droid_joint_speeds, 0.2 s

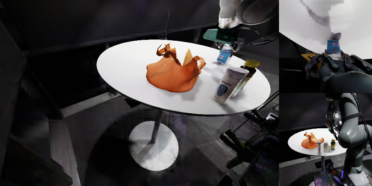R joints 17 26 -30 -122 -32 140 111, 544 -223 65, -7 -55 -83, 100 -10 -2, 58. Camera 289 524 253, 64 -44 -62, -54 -84 4

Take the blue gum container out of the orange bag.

[0.00, 0.00, 0.00, 0.00, 0.00, 0.00, 0.01, 0.09]
